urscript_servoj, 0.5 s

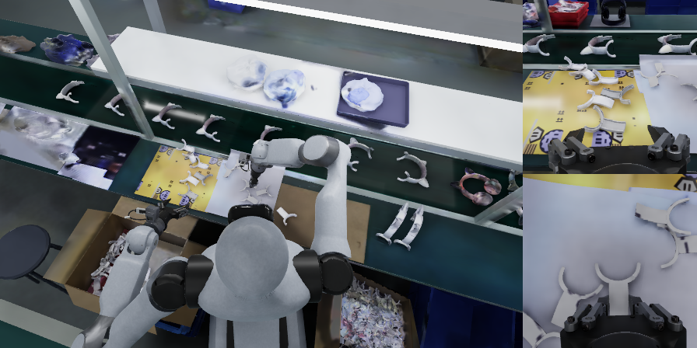R joints -136 -83 67 75 87 -29 -29, 535 -1 24, 7 19 -98, 99 -17 4, 28. L joints 105 -44 -56 -128 -48 35 4, 413 315 119, 78 -25 -58, -29 -96 2, 90. Camera -168 -9 1271, 52 -3 -85, -5 -100 0
servoj([-2.3767, -1.4490, 1.1771, 1.3104, 1.5185, -0.5066, -0.5144]) # right
rq_move(174) # right
servoj([1.8262, -0.7685, -0.9813, -2.2352, -0.8405, 0.6166, 0.0667]) # left
rq_move(0) # left

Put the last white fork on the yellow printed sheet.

servoj([-2.3794, -1.4373, 1.1920, 1.3137, 1.5185, -0.5138, -0.5079]) # right
rq_move(142) # right
